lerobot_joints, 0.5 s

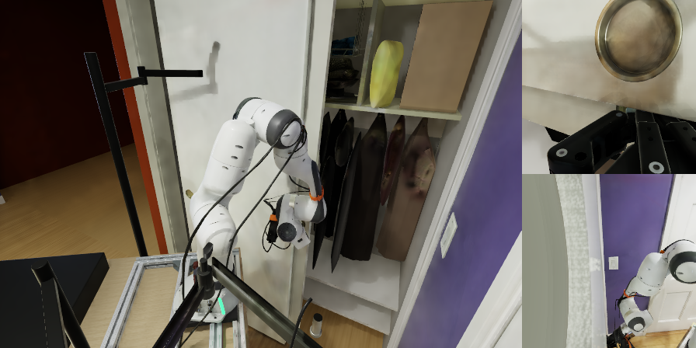R joints 15 20 16 -150 141 133 -83, 367 339 -19, 35 78 -52, 25 45 86, 0. Camera 60 -637 747, 12 89 -44, 99 -13 0
{"j1.pos": 14.6, "j2.pos": 19.8, "j3.pos": 15.6, "j4.pos": -149.9, "j5.pos": 141.1, "j6.pos": 132.7, "j7.pos": -83.4, "grip.pos": 0}

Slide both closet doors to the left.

{"j1.pos": 21.1, "j2.pos": 19.1, "j3.pos": 21.8, "j4.pos": -153.2, "j5.pos": 149.9, "j6.pos": 130.2, "j7.pos": -87.3, "grip.pos": 0}
